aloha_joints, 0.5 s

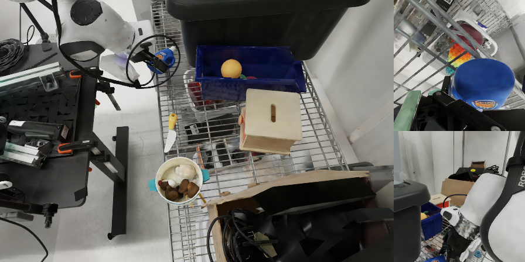R joints -12 45 25 -135 0 198 -48, 532 187 30, 31 32 -89, -77 63 -4, 88. Camera 640 -427 713, 2 45 -89, 100 -7 -1
[-0.207, 0.791, 0.434, -2.353, -0.001, 3.452, -0.840, 1.00]

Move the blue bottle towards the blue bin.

[-0.204, 0.818, 0.432, -2.325, 0.000, 3.453, -0.848, 1.00]
